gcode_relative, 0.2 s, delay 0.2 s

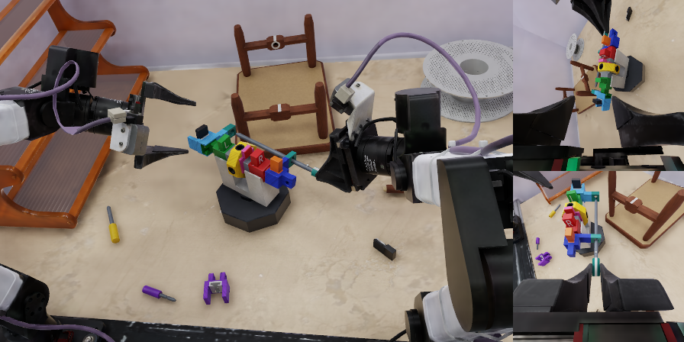R 276 -143 121, 43 84 -34, 85 -51 -17, 16. L 304 86 196, 16 -91 -39, -64 21 -74, 77. Camera -250 -196 701, 65 21 -73, 14 -98 -16

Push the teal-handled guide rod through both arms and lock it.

T1 G91 G1 X1.3 Y1.6 Z-0.7 A0.0 B0.0 C0.0 S0.0
T2 G91 G1 X0.0 Y0.0 Z0.0 A0.0 B0.0 C0.0 S77.0
